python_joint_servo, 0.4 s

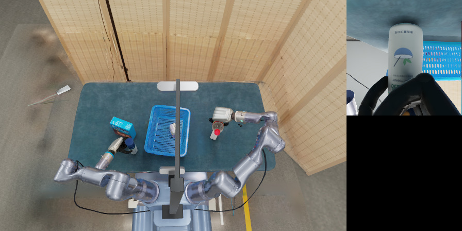R joints 62 -38 -8 -70 -139 74 47, 385 -265 268, -31 6 -95, 28 96 -3, 55, tips -36 86 119, -50 132 130, -45 78 79, -57 79 65, -69 78 49. L joints -18 -71 3 -93 89 64 -34, 296 259 87, 3 -94 -34, 100 4 -1, 46, tips 16 88 122, 34 129 137, 36 77 86, 48 79 70, 62 79 57. Camera -173 14 1372, 48 -1 -88, 1 -100 2
right.servo_j([1.079, -0.657, -0.139, -1.227, -2.425, 1.284, 0.816])
right.gripper.move(0.055)
right.move_thumb(-0.036, 0.086, 0.119)
right.move_index(-0.050, 0.132, 0.130)
right.move_middle(-0.045, 0.078, 0.079)
right.move_ring(-0.057, 0.079, 0.065)
right.move_little(-0.069, 0.078, 0.049)
left.servo_j([-0.311, -1.242, 0.053, -1.632, 1.551, 1.118, -0.596])
left.gripper.move(0.046)
left.move_thumb(0.016, 0.088, 0.122)
left.move_index(0.034, 0.129, 0.137)
left.move_middle(0.036, 0.077, 0.086)
left.move_ring(0.048, 0.079, 0.070)
left.move_little(0.062, 0.079, 0.057)

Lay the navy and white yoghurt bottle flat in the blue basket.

right.gripper.move(0.009)
right.move_thumb(-0.036, 0.085, 0.119)
left.servo_j([-0.537, -0.828, 0.114, -1.899, 1.658, 0.912, -0.696])
left.gripper.move(0.000)
